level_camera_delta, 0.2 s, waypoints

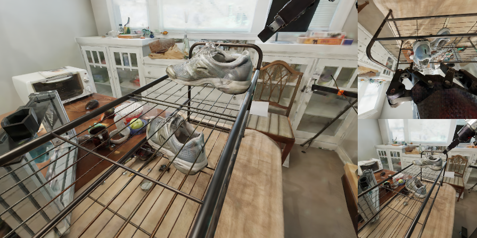R 194 32 416, -57 75 34, -52 0 -86, 88. Camera 483, 0 52 86, 100 1 0

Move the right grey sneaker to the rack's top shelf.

R501501501499501499501
